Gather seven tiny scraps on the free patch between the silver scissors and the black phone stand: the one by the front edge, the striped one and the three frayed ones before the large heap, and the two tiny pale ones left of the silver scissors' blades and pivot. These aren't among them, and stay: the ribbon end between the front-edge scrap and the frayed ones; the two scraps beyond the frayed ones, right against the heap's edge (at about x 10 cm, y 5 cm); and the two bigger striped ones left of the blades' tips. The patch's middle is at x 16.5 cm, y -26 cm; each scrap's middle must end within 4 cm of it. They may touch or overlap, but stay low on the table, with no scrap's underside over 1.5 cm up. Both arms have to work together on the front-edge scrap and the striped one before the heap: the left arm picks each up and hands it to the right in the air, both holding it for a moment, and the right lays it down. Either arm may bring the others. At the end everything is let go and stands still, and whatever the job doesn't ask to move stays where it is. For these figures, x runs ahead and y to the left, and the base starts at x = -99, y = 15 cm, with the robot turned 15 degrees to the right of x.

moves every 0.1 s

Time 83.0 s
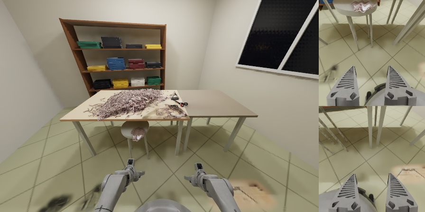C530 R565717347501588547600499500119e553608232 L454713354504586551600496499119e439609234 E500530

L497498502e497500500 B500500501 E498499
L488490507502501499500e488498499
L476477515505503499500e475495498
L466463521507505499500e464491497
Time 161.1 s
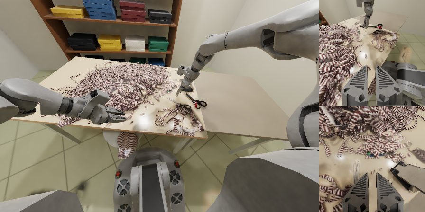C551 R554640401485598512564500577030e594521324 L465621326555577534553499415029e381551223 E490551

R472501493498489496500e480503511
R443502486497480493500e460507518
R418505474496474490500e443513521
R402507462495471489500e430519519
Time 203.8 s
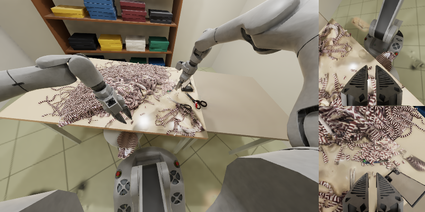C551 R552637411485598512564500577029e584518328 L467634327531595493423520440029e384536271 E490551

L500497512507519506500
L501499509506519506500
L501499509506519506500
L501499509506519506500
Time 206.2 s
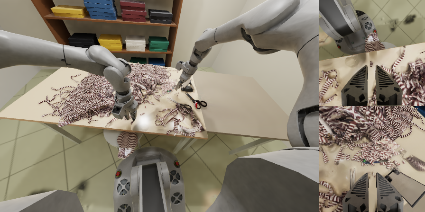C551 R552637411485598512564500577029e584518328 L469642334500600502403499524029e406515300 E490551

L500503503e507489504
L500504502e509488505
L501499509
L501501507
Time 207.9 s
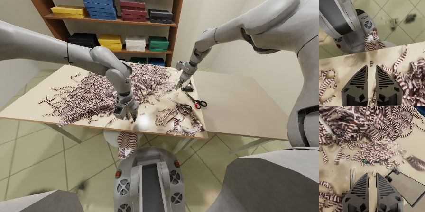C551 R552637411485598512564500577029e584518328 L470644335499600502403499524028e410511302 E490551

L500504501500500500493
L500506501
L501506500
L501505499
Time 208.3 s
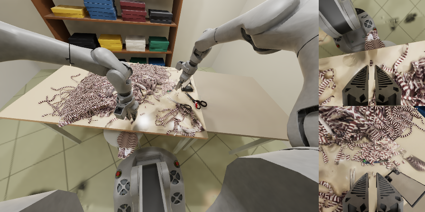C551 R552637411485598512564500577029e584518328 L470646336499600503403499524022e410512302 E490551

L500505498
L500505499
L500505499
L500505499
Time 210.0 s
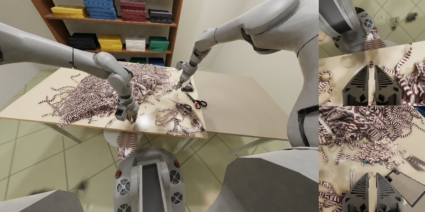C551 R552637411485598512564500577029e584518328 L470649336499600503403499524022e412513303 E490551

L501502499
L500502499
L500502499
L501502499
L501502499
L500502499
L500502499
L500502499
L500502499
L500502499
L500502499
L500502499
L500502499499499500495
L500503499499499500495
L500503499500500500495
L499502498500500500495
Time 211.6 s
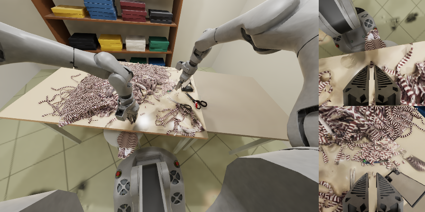C551 R552637411485598512564500577029e584518328 L470649336500600502403499524015e412513304 E490551

L499502498500500500495
L498500499500499500495
L499500498499500500495
L499500498499500500495
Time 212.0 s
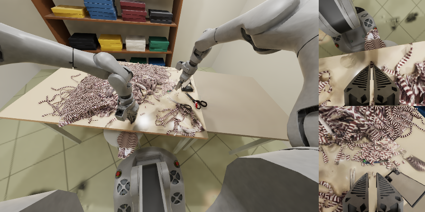C551 R552637411485598512564500577029e584518328 L470650336500600503403499523008e411513303 E490551

L500500498499500500495
L500500497499500500495
L500500497499500500495
L500500497499500500495
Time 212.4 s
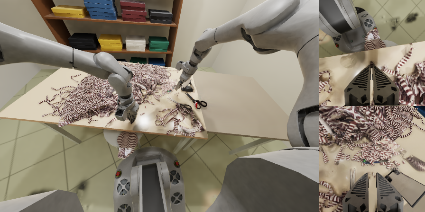C551 R552637411485598512564500577029e584518328 L470649336500600502403499523006e412513303 E490551

L500500498500500500508
L500498499
L500496500
L500492501
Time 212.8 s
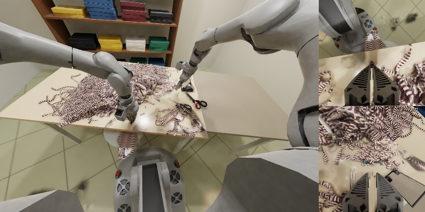C551 R552637411485598512564500577029e584518328 L470649335499600502403499523007e411512303 E490551

L501489500
L501487501
L500486501
L500491501
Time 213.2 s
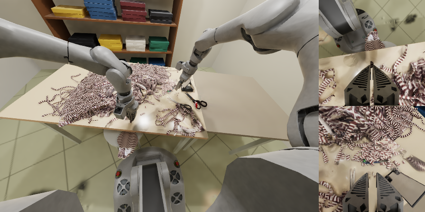C551 R552637411485598512564500577029e584518328 L469644335499600502403499523007e411509302 E490551

L501497500
L501499499
hold
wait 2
L504499501499499499500e501501501
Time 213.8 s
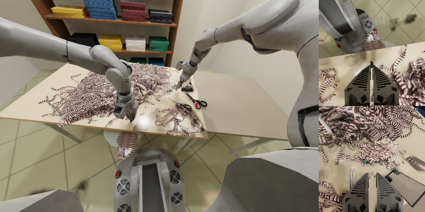C551 R552637411485598512564500577029e584518328 L470643335500600502403499523007e410509302 E490551

L514498502499495496500e501502501
L527497504498490492500e501504502
L541493508497484488500e500506502
L549489514497478486500e500508502
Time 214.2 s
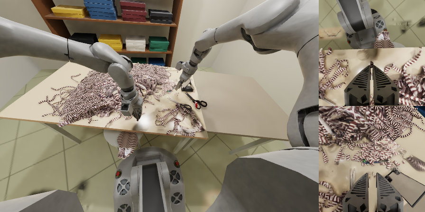C551 R552637411485598512564500577029e584518328 L483640337513599500401513506007e410510302 E490551

L553486519496474484500e500509502
L554482526494471483500e500510503
L551479533492467483500e500512503
L545479537491465483500e500512503
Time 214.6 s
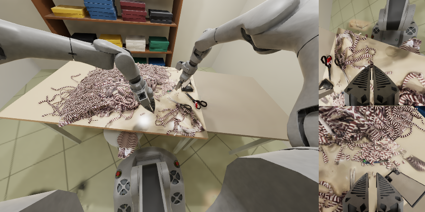C551 R552637411485598512564500577029e584518328 L505630348537593501414535462007e410513303 E490551

L536480540489464484500e499513502
L525482542487463486500e499513502
L515488539486463488500e499513502
L506493534484465490500e499513501
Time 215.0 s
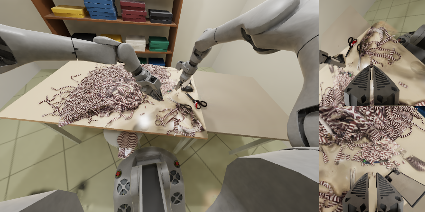C551 R552637411485598512564500577029e584518328 L516621364553584508453538420007e410518303 E490551

L498499528483467492500e499513501
L493504521482470493500e499512501
L491508512482473495500e499512501
L489510506483477497500e499511500
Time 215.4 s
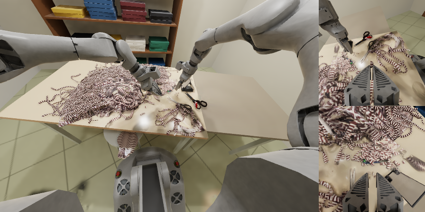C551 R552637411485598512564500577029e584518328 L515620371558581511494518402007e409522303 E490551

L490513498484481498500e500510500
L491512496486485498500e500508500
L493509495490489499500e500506500
L495507497494494500500e500504500
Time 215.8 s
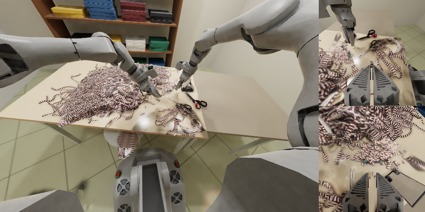C551 R552637411485598512564500577029e584518328 L512622370559580508512501401007e409524303 E490551

L497505498497498501500e501503501
L498504499
L499504500
L498504500
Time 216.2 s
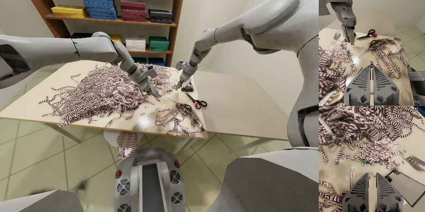C551 R552637411485598512564500577029e584518328 L512622370559581507513499401007e409524303 E490551

L498504500
L498503500
L499502501
hold
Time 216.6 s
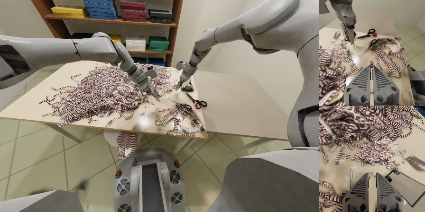C551 R552637411485598512564500577029e584518328 L512623370558581507513499401007e409525303 E490551

hold
R499501500500499501500e502500500
R494503500501497503500e505502499
R488505500501495506500e509504497
R480505498502493510500e513507496
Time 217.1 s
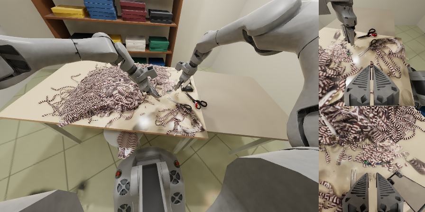C551 R549638411478597513560503580029e586520327 L512623370558581507514499401007e409525303 E490551

R473504496502490513500e516508495
R470502491502488516500e519510493
R468500488503487517500e521511491
R467496482504486518500e523512489
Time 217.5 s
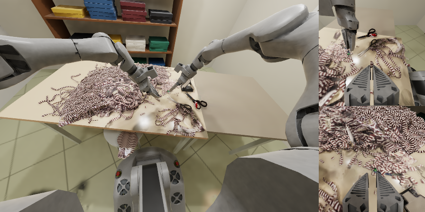C551 R537638407456589511543511589029e593523324 L512623370558581507514499401007e409525303 E490551

R466490476504485519500e523513488
R468485471505484520500e523513487
R472481466505483519500e523513486
R477478462506483518500e522513485
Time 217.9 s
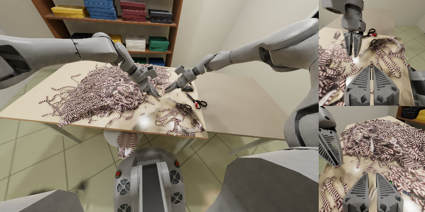C551 R525631395433574503518512598029e602528319 L512623370558581507514499401007e409525303 E490551

R481476461506484518500e521512484
R486475459506485516500e519511485
R490476461506486514500e517509485
R493477464505488513500e514508487
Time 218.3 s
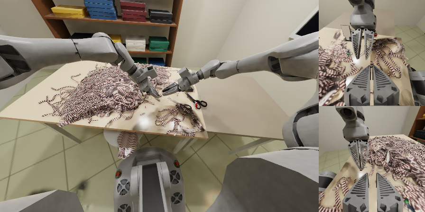C551 R519622379419558492495506600029e609532314 L512623370558581507514499401007e409525303 E490551

R497482470505490510500e511507489
R499487477504493507500e509505491
R499491486502496505500e505503495
R499495494501498503500e502501498
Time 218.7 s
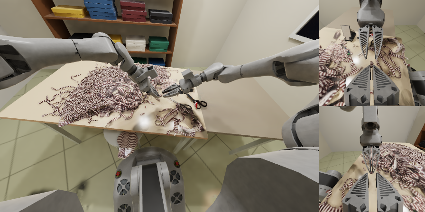C551 R519617371415551488486500599029e612534310 L512623370558581507514499401007e409525303 E490551

R499498498
hold
hold
hold
R498501499
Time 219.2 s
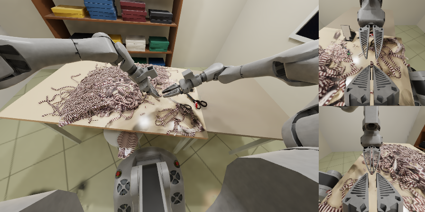C551 R519617370415551487485500599029e612534310 L512623370558581507514499401007e409525303 E490551

R495502499
R494503499
R495503499
R496503499
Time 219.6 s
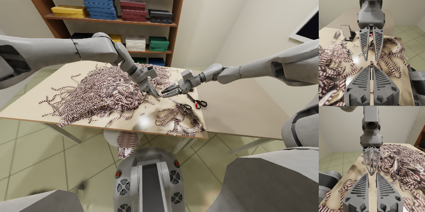C551 R517618370415551488486500599029e612534311 L512623370558581507514499401007e409525303 E490551

R496503499
R496502498
R496502498
R497503499
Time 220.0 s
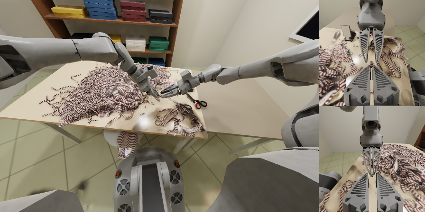C551 R516618370414550488486500599029e611534311 L512623370558581507514499401007e409525303 E490551

R497503499
R498503499
R498502499
R497503498
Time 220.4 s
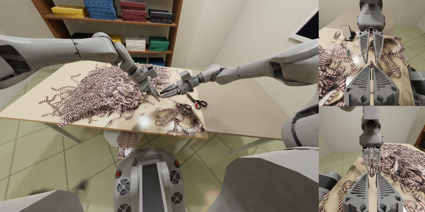C551 R515618370414550488486500599029e611534311 L512623370558581507514499401007e409525303 E490551

R497503498
R498503498
R498504498
R498504498
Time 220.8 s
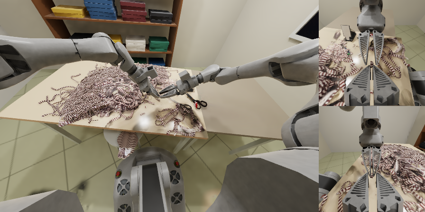C551 R514619370414550488486500599029e611534312 L512623370558581507514499401007e409525303 E490551

R499503498
R499503498
R498503498
R499503499500499499495
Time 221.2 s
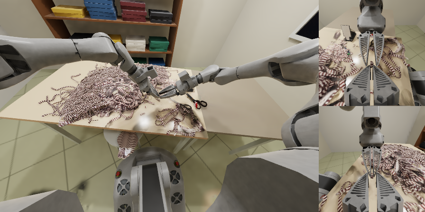C551 R513619369414550488486500599028e611534312 L512623370558581507514499401007e409525303 E490551

R500502499500500499495
R501502500500500499495
R501501500500500500495
R501501500500500500495
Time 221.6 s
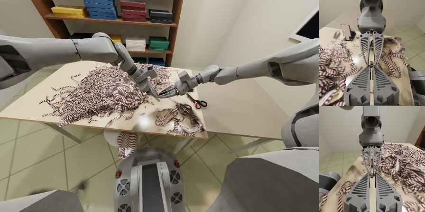C551 R513620369415551488486500599020e611534312 L511623370558581507514499401007e409525303 E490551

R500500500500500500495
R500500500500500500495
R500500500500500500495
R500500500500500500495
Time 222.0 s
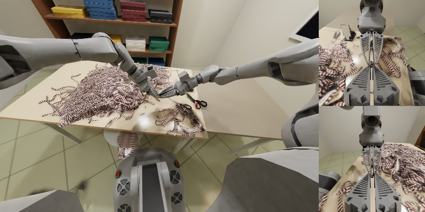C551 R513620369415551488486500599014e611534312 L511623369558581507514499401007e409525303 E490551

R500500500500500500495
R499500500500500500495
R499500500500500500495
R499500500500500500495
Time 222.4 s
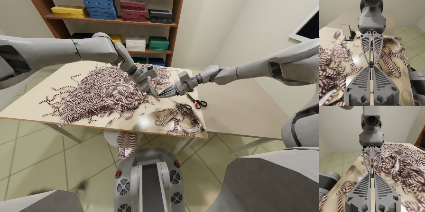C551 R513620369415551488486500599011e611534312 L511623370558581507514499401007e409525303 E490551

R500500500500500500495
R500500500500500500508
hold
hold
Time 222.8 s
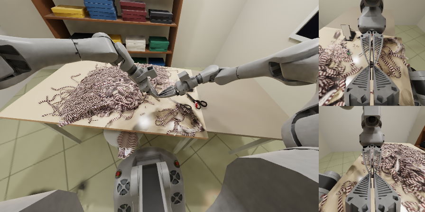C551 R513620369415551488486500599010e611534312 L511623370558581507514499401007e409525303 E490551

hold
hold
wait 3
R500500500500500500520
R500500500500500500520
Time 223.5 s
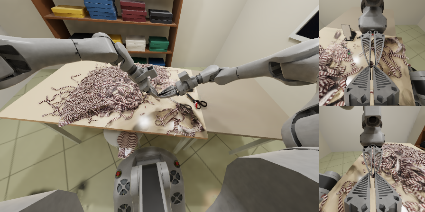C551 R513620369415551487486500599021e611534312 L511623370558581508514500401007e409525303 E490551

R500500501500500500512 L501500498
L501500497
L501500497
L501500497
L501500497
R501500502 L501500498
R501500503 L501500498
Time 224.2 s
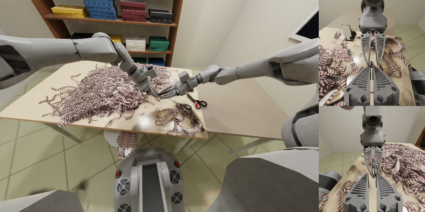C552 R513620369415551487485500599027e611534312 L511623370558581507514499401007e409525303 E490551

R501500503500500500495 L501500498
R500499501500499501495
R499500500500500501495
R500501500500500500495
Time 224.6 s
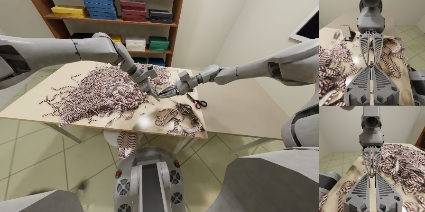C552 R513619369415550487485500599021e611534312 L512623369558581507513499401007e409525303 E490551

R501501500500500500495
R501501500500500500495
R501501500500500500495
R501501500500500500495
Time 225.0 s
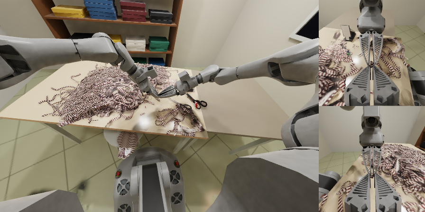C552 R513619369415550487485500599015e611535312 L512623369558581507513499401007e409525303 E490551

R501501500500500500495
R500501500500500500495
R500501501500500500495
R500501501500500500495
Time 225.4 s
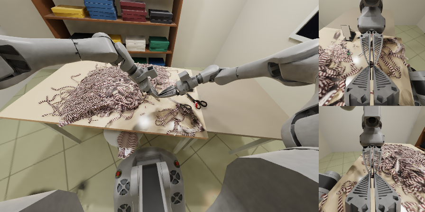C552 R514619369414550487485500599010e611535312 L512623370558581507513499401007e409525303 E490551

R500501501500500499495
R500501501500500499495
R500501500500500500495
R500500500500500500495
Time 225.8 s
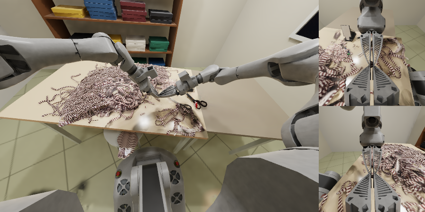C552 R514619369415550487485500599008e611535312 L512623370558581507514499401007e409525303 E490551

R500500500500500500508
hold
hold
hold
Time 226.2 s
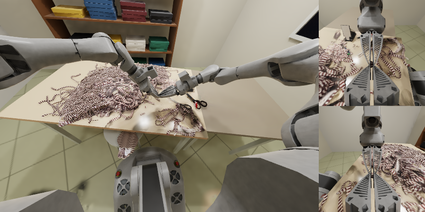C552 R514619369415550487485500599009e611535312 L512623370558581507514499401007e409525303 E490551

hold
L500501500500500500540
L500501500500500500540
L500501500500499500525
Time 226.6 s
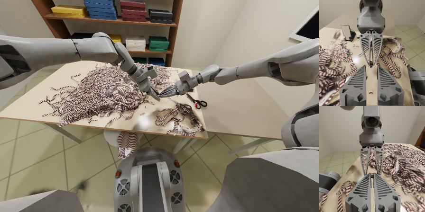C552 R513619369415550487485500599009e611535312 L512623370558581507514499401044e409525303 E490551

L500501500500499500506
hold
hold
hold
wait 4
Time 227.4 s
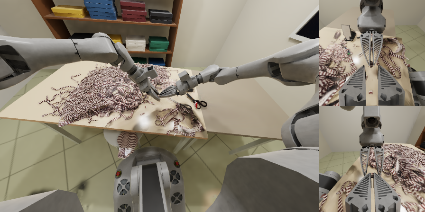C552 R514619369415550487485500599009e611535311 L512623370558581508514499401047e409525303 E490551

hold
R520514528499512499500e504505495
R577545584497539495500e513516484
R568540567498532496500e512514486
R605551564498537493500e514515481
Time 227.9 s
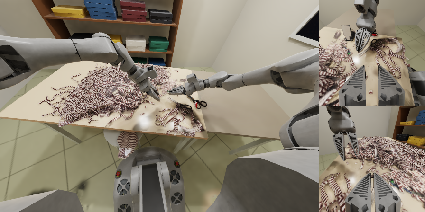C552 R537632394419555520525501597009e614538307 L512623370558581508514499401047e409525303 E490551

R614547564499539492500e513514481
R576533529498522494500e508509487
R520509505499505499500
R502502501
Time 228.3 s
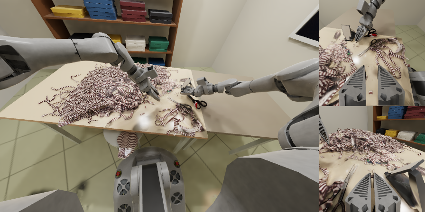C552 R561642405430560539549500587009e617541303 L512623370558581508514499401047e409525303 E490551

hold
hold
hold
hold
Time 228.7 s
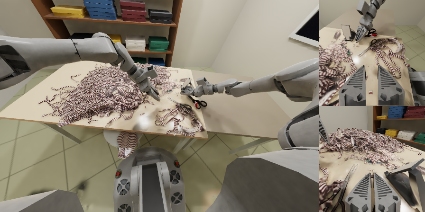C552 R561642405430560539549500587009e617542303 L512623370558581508514499401047e409525303 E490551

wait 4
R499504501501501500508
R499508501
R498507499
R500506500
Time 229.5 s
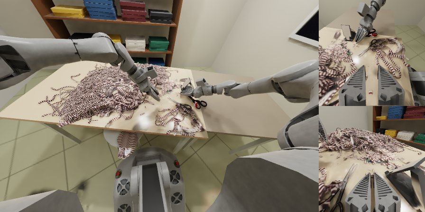C552 R561644406430559540550500587010e617543303 L512623370558581508514499401047e409525303 E490551

R500505501
R500505500
R500504500
R500503500
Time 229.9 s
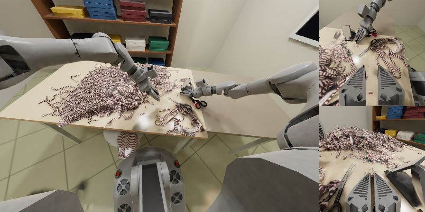C552 R561645406430559540550500587010e616544303 L512623370558581508514499401047e409525303 E490551

R500502499
R500501500500500500514
R500501500500500500508
hold
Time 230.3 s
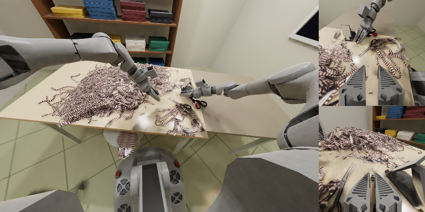C552 R561646406430559540550500587019e616545304 L512623370558581508514499401047e409525303 E490551

hold
hold
hold
R500497500
R500494500
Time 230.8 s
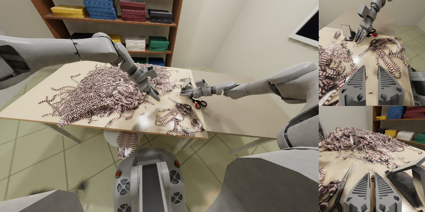C552 R560645406430559541550500587018e616544303 L512623370558581508514499401047e409525303 E490551

R501491500
R503491499
R503489499
R503488499
